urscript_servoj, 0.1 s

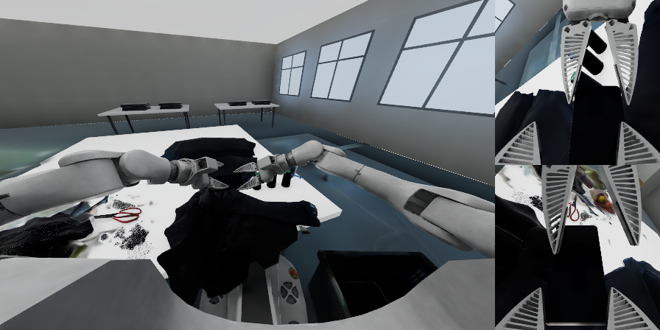R joints -41 -48 -50 -99 11 7 53, 288 68 192, 16 85 -50, 76 22 61, 74. L joints 102 82 -14 -146 -28 38 -18, 269 134 230, 71 -46 -54, -69 -26 -68, 91. Base. Camera -238 26 576, 87 0 -50, 0 -100 0
servoj([-0.7113, -0.8318, -0.8674, -1.7239, 0.1848, 0.1290, 0.9256]) # right
rq_move(98) # right
servoj([1.7861, 1.4365, -0.2460, -2.5556, -0.4948, 0.6714, -0.3073]) # left
rq_move(62) # left
set_base([0.000, 0.000, 0.0000])

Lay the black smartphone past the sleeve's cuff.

servoj([-0.7757, -0.9373, -0.8039, -1.8186, 0.3003, 0.0041, 0.8973]) # right
rq_move(185) # right
servoj([2.0308, 1.2033, -0.4687, -2.6284, -0.3498, 0.7501, -0.4188]) # left
rq_move(59) # left
set_base([0.000, 0.000, 0.0001])
